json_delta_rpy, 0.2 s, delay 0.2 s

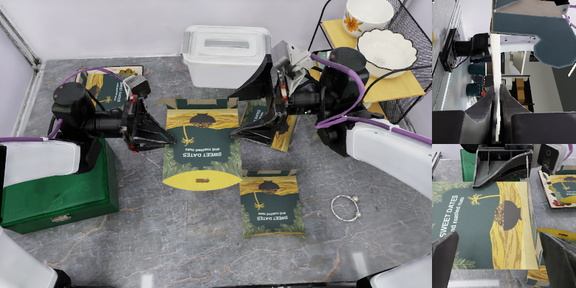R 323 -41 248, -4 100 0, 100 4 -1, 83. L 290 88 208, 1 -100 -1, 1 -1 100, 2. Camera -2 -8 707, 49 1 -87, 0 -100 -1

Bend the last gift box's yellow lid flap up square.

{"right": {"position": {"x": -10.7, "y": 2.4, "z": 9.1}, "rotation": {"roll": 0.3, "pitch": -5.5, "yaw": 0.2}, "grip": 1.00}, "left": {"grip": 0.00}}
